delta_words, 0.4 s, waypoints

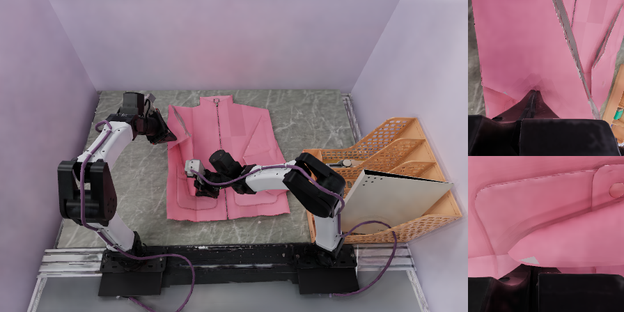R -105 923 399, -82 57 0, 3 5 100, 0. L -194 819 568, 42 75 52, 80 -57 18, 0. Camera 968, 2 86 51, 100 -2 0

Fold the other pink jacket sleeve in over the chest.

R left 58 up 25 away 6 tipaway 2 cw 1 tipleft 3 L up 2 away 3 tipaway 1
